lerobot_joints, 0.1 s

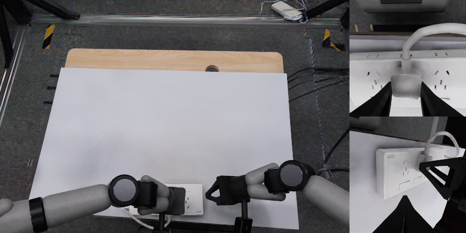R joints -37 58 -65 -111 -70 -46 -7, 285 -50 88, -11 69 -71, -11 71 70, 0. L joints -44 53 -80 -121 -58 -22 -62, 264 57 47, 0 -8 -100, 3 100 -8, 33. Camera 197 -9 894, 36 7 -93, 5 -100 -6
{"right_j1.pos": -37.2, "right_j2.pos": 58.1, "right_j3.pos": -65.4, "right_j4.pos": -110.6, "right_j5.pos": -70.4, "right_j6.pos": -46.0, "right_j7.pos": -7.2, "right_grip.pos": 0, "left_j1.pos": -43.8, "left_j2.pos": 53.5, "left_j3.pos": -79.7, "left_j4.pos": -121.5, "left_j5.pos": -58.2, "left_j6.pos": -21.5, "left_j7.pos": -62.0, "left_grip.pos": 37}

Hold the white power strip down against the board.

{"right_j1.pos": -37.3, "right_j2.pos": 58.1, "right_j3.pos": -65.4, "right_j4.pos": -110.6, "right_j5.pos": -70.4, "right_j6.pos": -46.0, "right_j7.pos": -7.2, "right_grip.pos": 0, "left_j1.pos": -43.9, "left_j2.pos": 53.5, "left_j3.pos": -79.4, "left_j4.pos": -121.1, "left_j5.pos": -57.9, "left_j6.pos": -21.9, "left_j7.pos": -62.0, "left_grip.pos": 0}
